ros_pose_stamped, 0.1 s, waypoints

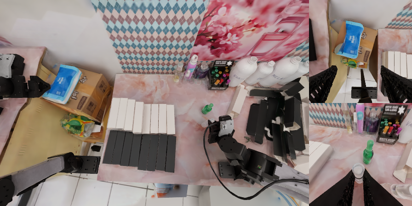R 210 -254 104, 85 19 -50, 22 -98 0, 17. L 274 445 314, 49 1 -87, 1 -100 0, 94. Camera 67 -3 705, 36 3 -93, 3 -100 -2
right_pose: {position: {x: 0.2104, y: -0.2539, z: 0.1036}, orientation: {x: -0.860, y: -0.094, z: -0.498, w: 0.057}}
right_gripper: {position: 0.0172}
left_pose: {position: {x: 0.2738, y: 0.4448, z: 0.3140}, orientation: {x: -0.968, y: -0.006, z: -0.252, w: 0.001}}
left_gripper: {position: 0.0940}

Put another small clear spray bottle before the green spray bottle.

right_pose: {position: {x: 0.2097, y: -0.2548, z: 0.0973}, orientation: {x: -0.867, y: -0.089, z: -0.488, w: 0.049}}
right_gripper: {position: 0.0022}
left_pose: {position: {x: 0.2737, y: 0.4446, z: 0.3142}, orientation: {x: -0.968, y: -0.006, z: -0.253, w: 0.001}}
